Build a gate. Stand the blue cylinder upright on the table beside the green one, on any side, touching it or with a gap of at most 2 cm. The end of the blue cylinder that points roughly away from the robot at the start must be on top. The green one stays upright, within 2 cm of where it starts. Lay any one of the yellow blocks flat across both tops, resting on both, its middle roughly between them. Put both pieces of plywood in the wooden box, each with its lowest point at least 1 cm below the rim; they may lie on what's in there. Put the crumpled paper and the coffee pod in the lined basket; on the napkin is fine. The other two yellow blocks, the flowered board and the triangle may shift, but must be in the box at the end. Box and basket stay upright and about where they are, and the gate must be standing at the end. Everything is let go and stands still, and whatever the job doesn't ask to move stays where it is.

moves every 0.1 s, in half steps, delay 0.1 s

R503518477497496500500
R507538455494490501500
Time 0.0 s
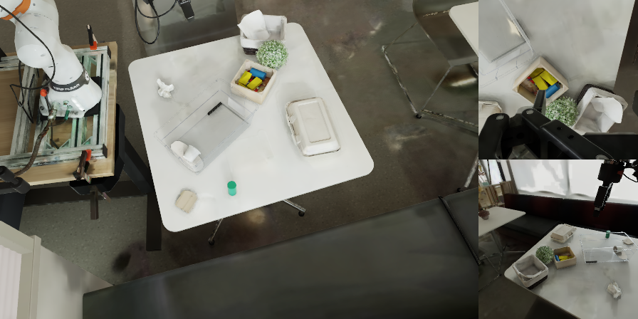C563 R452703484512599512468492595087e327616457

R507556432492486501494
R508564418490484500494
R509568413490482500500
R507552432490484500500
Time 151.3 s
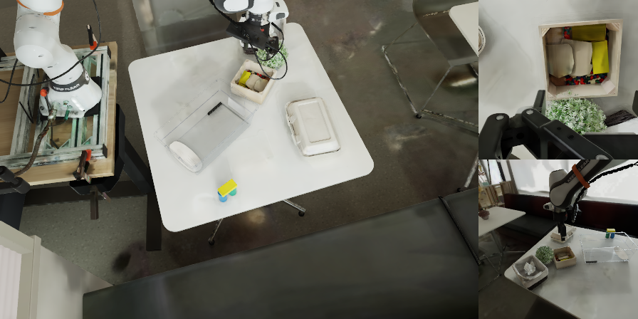C563 R505753485500600500415500553087e398636470

hold
hold
hold
hold
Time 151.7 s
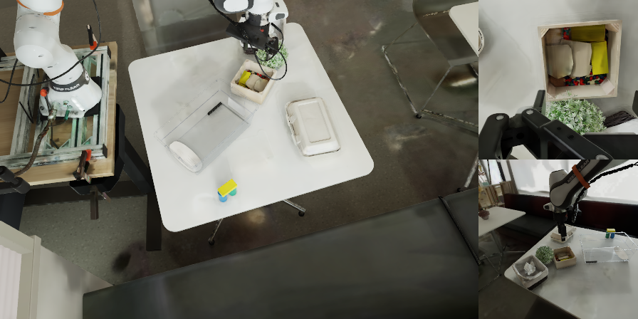C563 R505753485500600500415500553087e398636470

done
